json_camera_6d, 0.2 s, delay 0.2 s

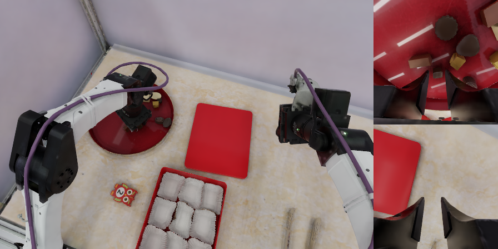R 279 16 682, -5 -22 97, 100 -7 3, 32. L -167 1 821, -23 23 94, 72 -61 33, 31. Camera 750, 0 -46 -89
{"right": {"position": [0.279, 0.016, 0.682], "rotation": [-0.063, -0.972, -0.224, 0.997, -0.073, 0.034], "gripper": 0.032}, "left": {"position": [-0.167, 0.001, 0.821], "rotation": [-0.653, -0.757, 0.024, 0.721, -0.611, 0.327], "gripper": 0.031}}

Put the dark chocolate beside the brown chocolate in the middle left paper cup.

{"right": {"position": [0.279, 0.016, 0.682], "rotation": [-0.063, -0.972, -0.224, 0.997, -0.073, 0.034], "gripper": 0.032}, "left": {"position": [-0.167, 0.000, 0.821], "rotation": [-0.653, -0.757, 0.024, 0.721, -0.611, 0.327], "gripper": 0.000}}
